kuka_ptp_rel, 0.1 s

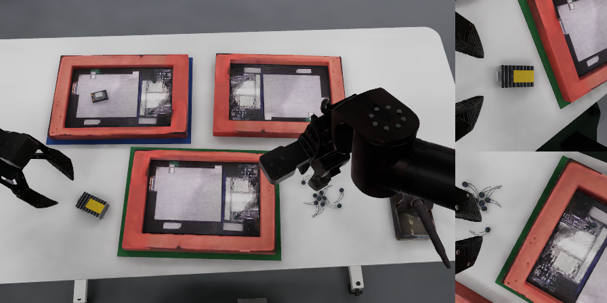R joints -75 -46 98 -101 7 30 67, 447 -189 51, 0 0 -100, 89 46 0, 21. L joints -41 47 -39 -58 -8 -30 -89, 420 320 41, -20 -42 -88, -90 44 0, 53. Camera 161 -5 859, 39 -2 -92, -1 -100 2

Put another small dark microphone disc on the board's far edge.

R: PTP_REL {A1 0.12, A2 0.07, A3 0.03, A4 0.13, A5 0.04, A6 -0.06, A7 -0.05}
R: GRIP(21.6)
L: GRIP(54.0)
